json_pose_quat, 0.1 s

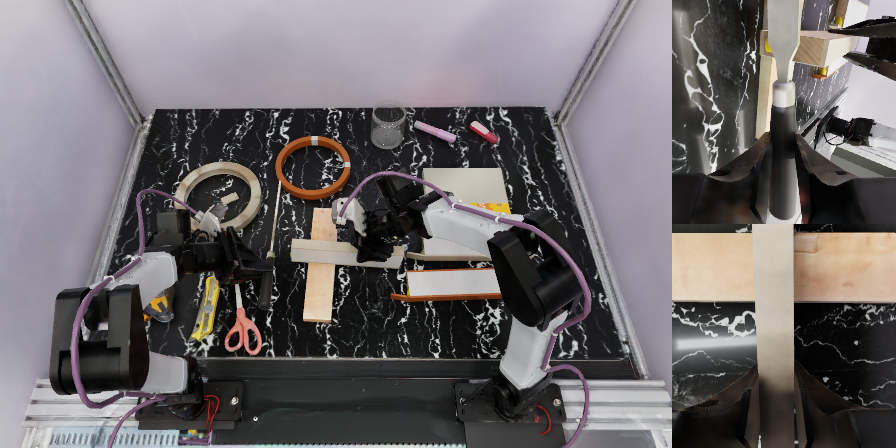R 300 -25 54, 2 70 -72, 100 -4 -1, 22. L 247 175 88, 35 -78 -52, 11 -52 85, 19. Camera -174 7 949, 52 2 -85, 1 -100 -2
{"right": {"position": [0.300, -0.025, 0.054], "rotation": [0.266, -0.668, -0.641, -0.267], "gripper": 0.022}, "left": {"position": [0.247, 0.175, 0.088], "rotation": [0.473, 0.861, 0.137, 0.131], "gripper": 0.019}}

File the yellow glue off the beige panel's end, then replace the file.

{"right": {"rotation": [0.266, -0.669, -0.641, -0.267], "gripper": 0.000}, "left": {"position": [0.254, 0.170, 0.096], "rotation": [0.496, 0.848, 0.100, 0.156], "gripper": 0.000}}
